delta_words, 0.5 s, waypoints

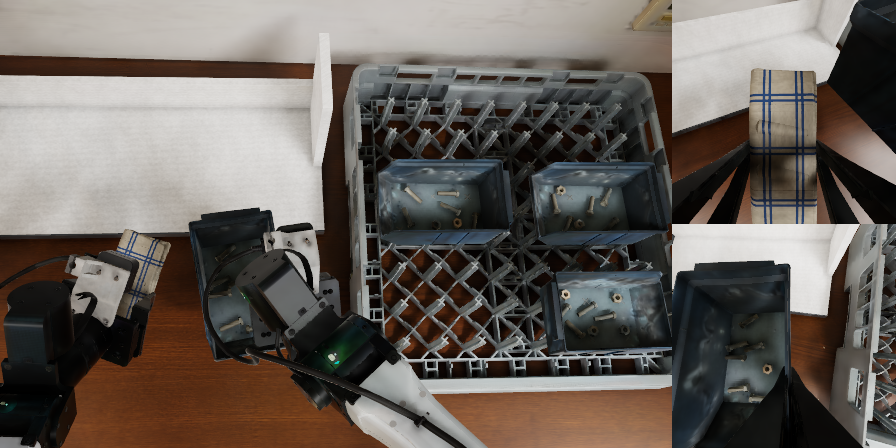R 14 791 187, -18 84 51, 98 9 20, 3. L -186 828 184, 25 69 68, 95 -3 -32, 62. Camera 953, 10 94 33, 99 -10 0

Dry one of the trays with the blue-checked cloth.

R right 15 down 83 near 36 tipaway 2 cw 37 tipright 2 close 3 L left 34 down 75 near 36 tipnear 20 ccw 33 tipleft 2 close 16
